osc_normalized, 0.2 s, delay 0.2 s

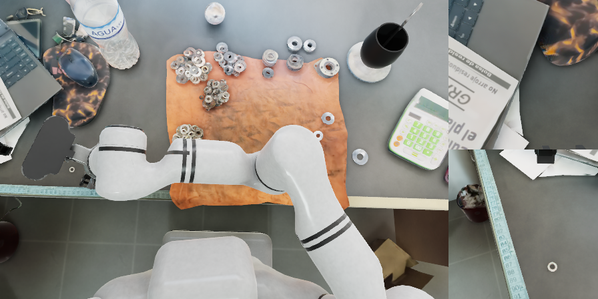R 259 264 39, 10 46 -88, 95 -30 -5, 15. L 291 422 106, 0 0 -100, -42 -91 0, 30. Camera 145 -6 716, 22 -2 -98, -1 -100 2

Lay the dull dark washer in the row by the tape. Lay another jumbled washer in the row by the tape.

[0.002, 0.051, -0.015, 0.009, -0.013, 0.009, 0.63, 0.007, -0.001, 0.004, -0.001, -0.004, -0.007, 0.07]
